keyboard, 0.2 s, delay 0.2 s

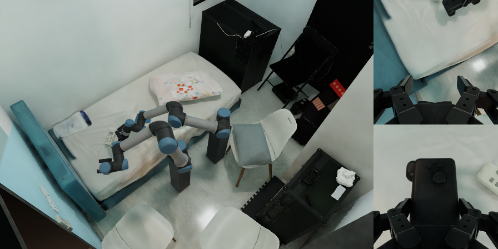R -597 2271 1268, -40 87 -29, -55 2 84, 73. L -600 1999 884, -21 92 32, 97 15 20, 70. Camera 2775, 1 83 55, 100 -1 0

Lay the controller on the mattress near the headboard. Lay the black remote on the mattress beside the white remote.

R> a1 f2 x40 L> x1
